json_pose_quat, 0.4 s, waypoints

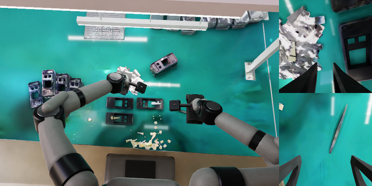R 340 -189 122, 0 8 -100, 100 2 0, 75. L 451 115 47, 0 0 -100, -97 22 0, 23. Camera 76 19 1169, 31 1 -95, 7 -100 1
{"right": {"position": [0.340, -0.189, 0.122], "rotation": [0.030, -0.700, -0.713, -0.029], "gripper": 0.075}, "left": {"position": [0.451, 0.115, 0.047], "rotation": [0.002, 0.623, -0.782, 0.001], "gripper": 0.023}}

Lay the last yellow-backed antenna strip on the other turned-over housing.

{"right": {"position": [0.340, -0.189, 0.123], "gripper": 0.076}, "left": {"position": [0.503, 0.099, 0.047], "rotation": [-0.001, 0.568, -0.823, 0.006], "gripper": 0.025}}
